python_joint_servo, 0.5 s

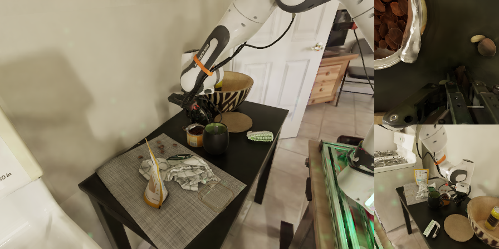R joints -10 42 -6 -104 6 145 90, 615 -180 13, -1 -1 -100, 94 -34 -1, 16. Camera 282 573 542, 38 -76 -54, -91 -42 -4
arm.servo_j([-0.172, 0.730, -0.112, -1.812, 0.111, 2.529, 1.564])
arm.gripper.move(0.016)

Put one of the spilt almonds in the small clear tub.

arm.servo_j([-0.125, 0.557, -0.084, -1.833, 0.057, 2.377, 1.468])
arm.gripper.move(0.001)
